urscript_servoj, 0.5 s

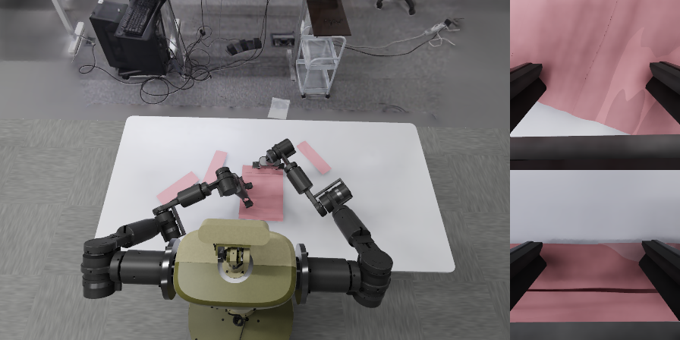R joints -37 100 52 -46 13 78 35, 589 -107 11, 34 0 -94, -1 -100 0, 78. L joints -121 -108 153 -75 -20 86 1, 431 -14 5, 12 -28 -95, -93 -37 -1, 78. Camera -142 -41 1379, 46 0 -89, 4 -100 2
servoj([-0.6407, 1.7442, 0.9145, -0.7984, 0.2256, 1.3650, 0.6079]) # right
rq_move(0) # right
servoj([-2.1065, -1.8798, 2.6620, -1.3062, -0.3472, 1.4924, 0.0228]) # left
rq_move(0) # left

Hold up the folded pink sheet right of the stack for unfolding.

servoj([-0.6131, 1.7222, 0.8670, -0.8663, 0.2843, 1.4413, 0.6347]) # right
servoj([-2.1413, -1.8857, 2.6470, -1.3582, -0.3781, 1.5756, 0.0023]) # left
